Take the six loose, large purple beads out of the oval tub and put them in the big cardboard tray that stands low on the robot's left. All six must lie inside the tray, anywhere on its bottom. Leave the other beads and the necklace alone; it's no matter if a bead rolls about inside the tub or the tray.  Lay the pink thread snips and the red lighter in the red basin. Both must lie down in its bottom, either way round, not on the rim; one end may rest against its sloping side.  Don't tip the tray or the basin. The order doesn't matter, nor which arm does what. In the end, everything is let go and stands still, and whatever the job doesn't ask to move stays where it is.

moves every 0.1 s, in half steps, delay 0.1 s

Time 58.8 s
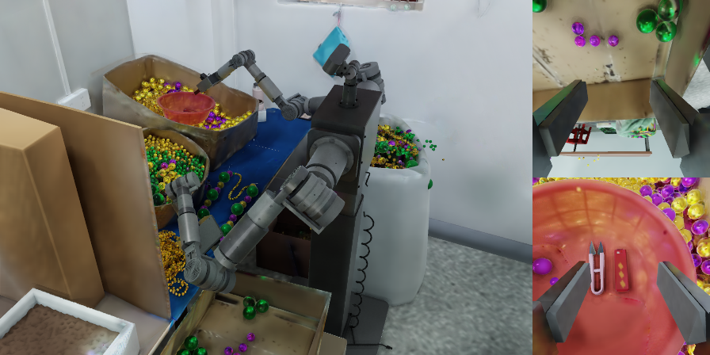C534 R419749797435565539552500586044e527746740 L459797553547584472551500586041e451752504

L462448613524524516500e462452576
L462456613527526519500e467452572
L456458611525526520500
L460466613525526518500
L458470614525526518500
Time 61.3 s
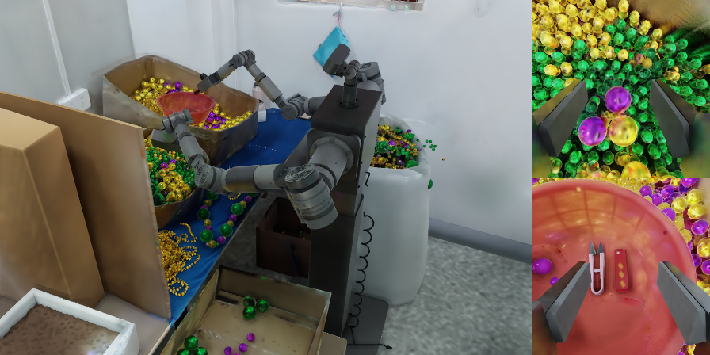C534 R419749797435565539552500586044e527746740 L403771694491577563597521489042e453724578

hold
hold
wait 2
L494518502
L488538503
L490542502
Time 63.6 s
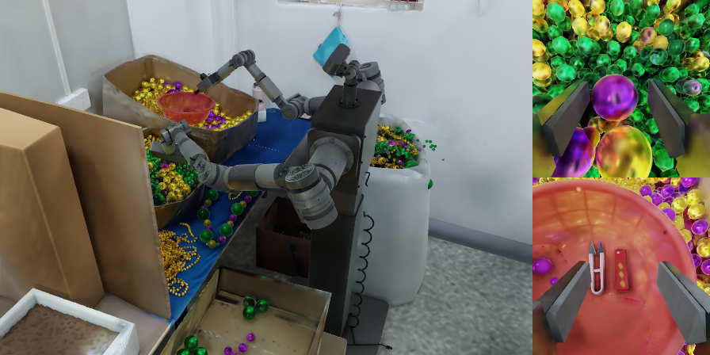C534 R419749797435565539552500586044e527746740 L401784695491577564597521489038e455723581

L500500500500500500489
L500502500500500500489
L500500500500500500489
L500500500500500500489
L500500500500500500495
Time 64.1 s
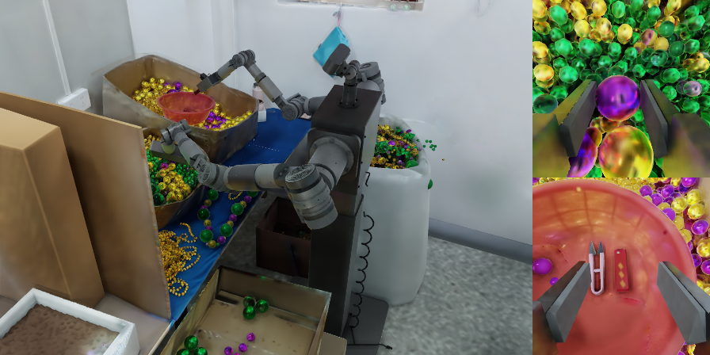C534 R419749797435565539552500586044e527746740 L400783695491576564597521489028e455723581

L500500500500500500495
L500500500500500500495
L500500500500500500505
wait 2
L500480500
L500460500
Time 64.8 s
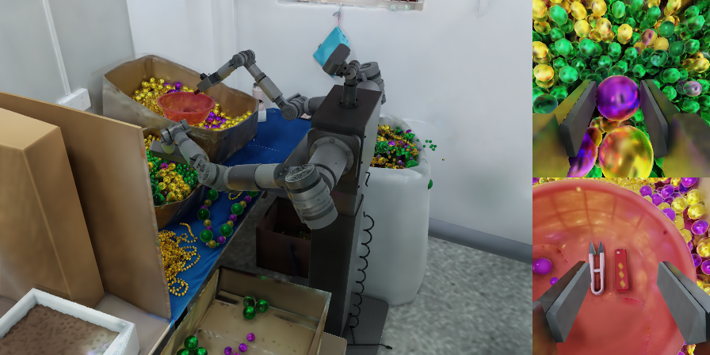C534 R419749797435565539552500586044e527746740 L401783695491577564597521489028e454722581

L504444488495494498500
L508434477489488494500
L519444445484484492500
L531456416480480487500
L536492397477478486500
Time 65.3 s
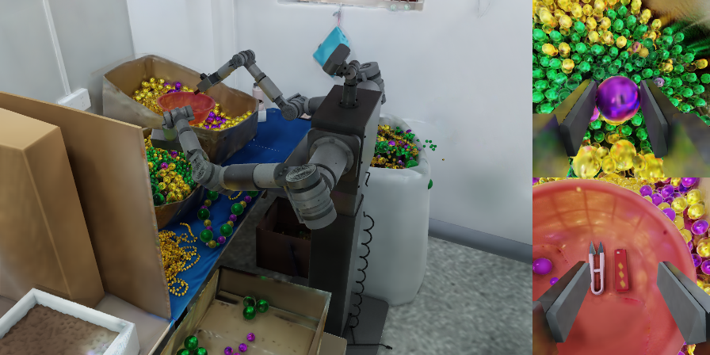C534 R419749797435565539552500586044e527746740 L405768687490583555599513498028e450720576

L538512392477478486500
L540522387477478486500
L541522388476476484500e496550463
L544524389476476484500e503554471
L549524398478476483500
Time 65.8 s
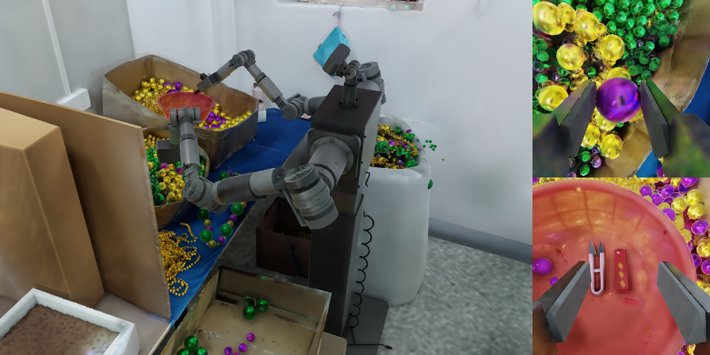C534 R419749797435565539552500586044e527746740 L416771656494595531598500519028e445727562

L547522392476478484500
L544522391476478484500
L544522391478476483500e503542464
L546522391478476483500e507546465
L547524392477476481500
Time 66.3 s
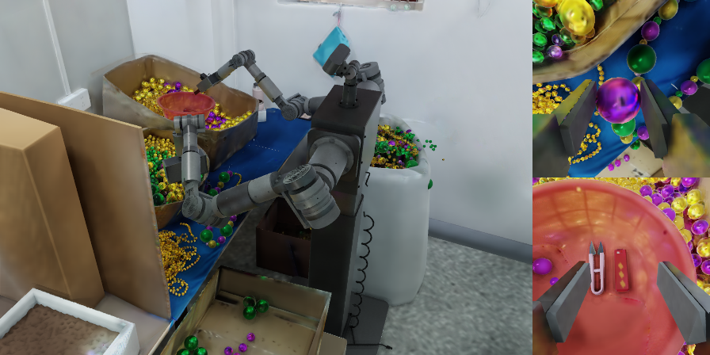C534 R419749797435565539552500586044e527746740 L430777624507600507589491545028e445738552

L546524391475476482500
L546522391476476484500
L546522391476476484500
L546522391476476484500
L546524391476476484500e495514420
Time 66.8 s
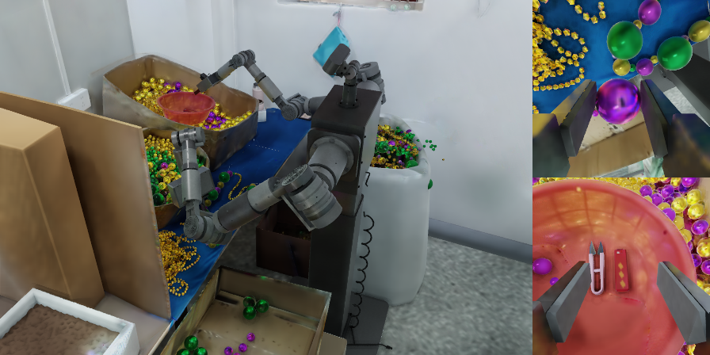C534 R419749797435565539552500586044e527746740 L443783594523596487574491566028e447747539

L546528391475476482500e493504408
L539528383474476483500
L543536388476476484500
L545544393476474484500e509506401
L544554396483484490500e511496390
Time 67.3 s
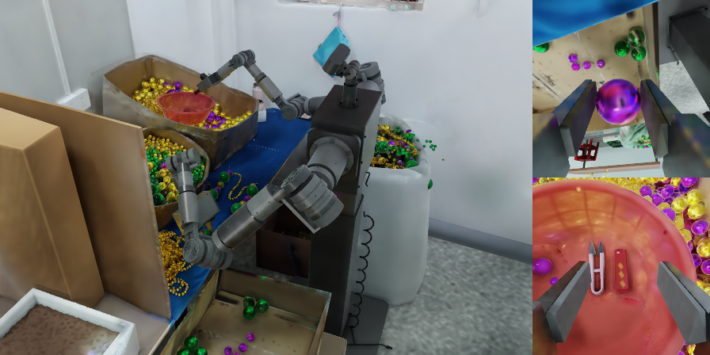C534 R419749797435565539552500586044e527746740 L456791566544586475555496583028e449752517

L537558390486494497500
L541570399491498499500
L542578407494500502500e540510402
L540586413494500502500e542510412
L536590414493502503500
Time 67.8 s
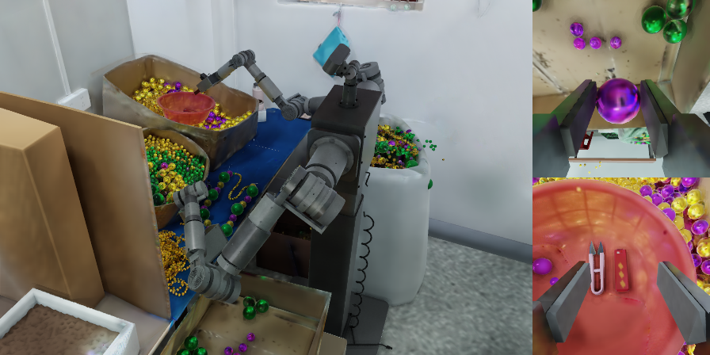C534 R419749797435565539552500586044e527746740 L465810542543585470553503585028e457755493

L535598427493500503500
L534602434494500500500
L528608447500502504500
L524614458506500510500e565532454
L521614468509500511500e567536464
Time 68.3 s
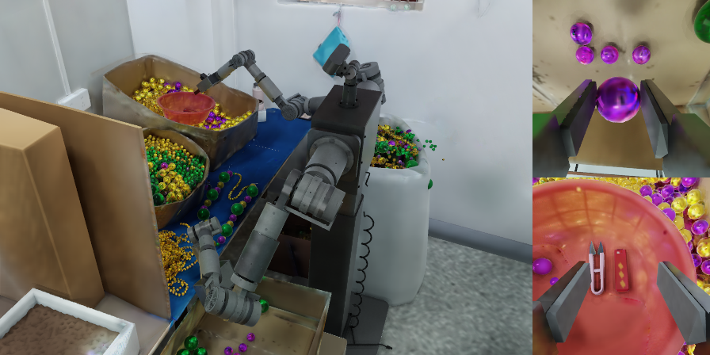C534 R419749797435565539552500586044e527746740 L471838529536588471554506584028e470761479

L521614478508500510500
L516586487507500506500
L513560488503500503500
L506530493501500502514
L505508496500500500513
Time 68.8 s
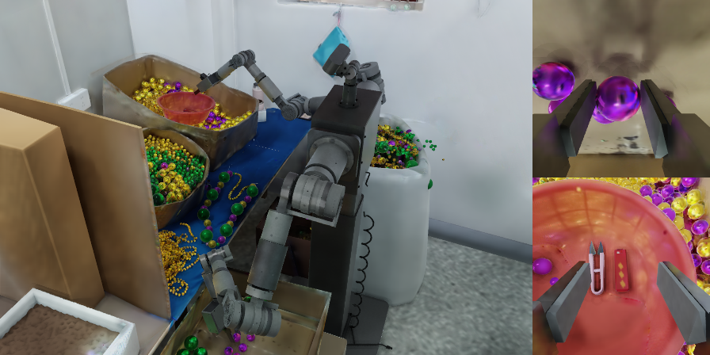C534 R419749797435565539552500586044e527746740 L473858525530592475553505585037e480766474

hold
hold
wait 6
L499470503497498497500
L498440505493498494500
L490410513493500492500
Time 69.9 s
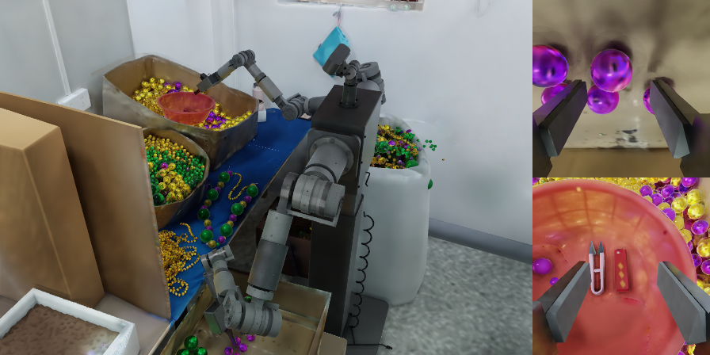C534 R419749797435565539552500586044e527746740 L475853525534590473553505585042e478765475

L487388516491500489500
L478382531492500490500
L472382542494500491500
L468390558502498495500
L464394566506498498500e452484556
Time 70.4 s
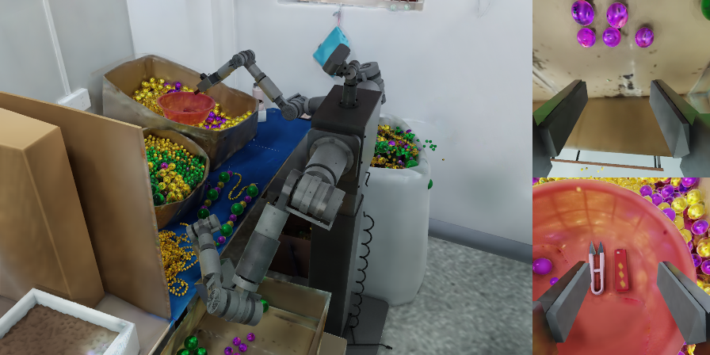C534 R419749797435565539552500586044e527746740 L471822532543584467552506585042e466760485

L461400574506500498500e445480568
L460408583506498498500
L456416589506498500500
L452420595506500500500
L451428602509500505500e439438579
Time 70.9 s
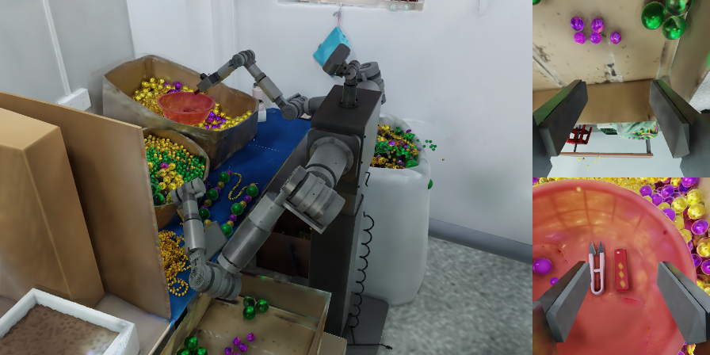C534 R419749797435565539552500586044e527746740 L462801550546584470552502586042e454755501

L450434606513502512500e443430573
L444442602515504520500
L444450607518504523500
L446456611519504525500
L446464611519504525500
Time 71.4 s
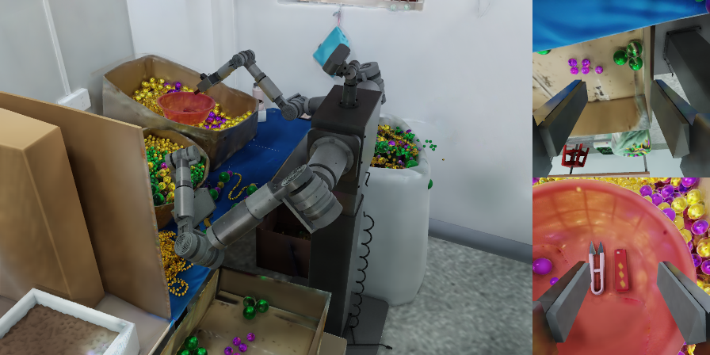C534 R419749797435565539552500586044e527746740 L447785580531593482553499585042e443742522

L446468612519506525500
L446468612519504525500
L448468612519504525500
L447470610517504526500e507490577
L447470610517504526500e515496578
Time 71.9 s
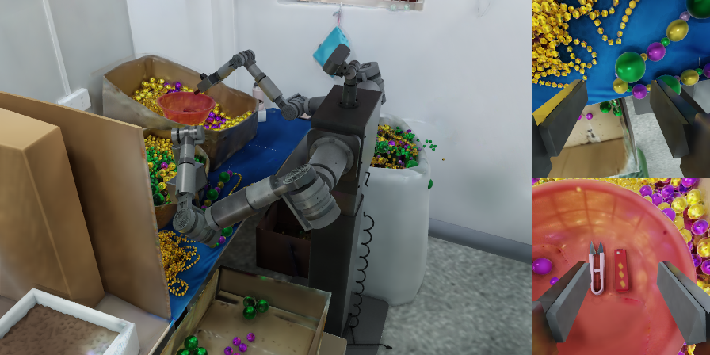C534 R419749797435565539552500586044e527746740 L431778609506600498557498582042e441735540

L454472616520504522500
L451470613518504523500
L449470609516504524500
L449470609518504523500e523496568
L449470609519504525500e528502569
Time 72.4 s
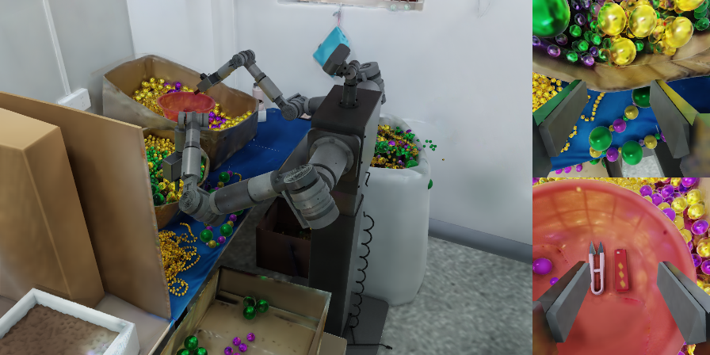C534 R419749797435565539552500586044e527746740 L415770639483597515560498580042e444730557

L455474613518504523500
L452472610516504524500
L451474608516504524500
L451478608516504524500
L449494607516504524500e534498557
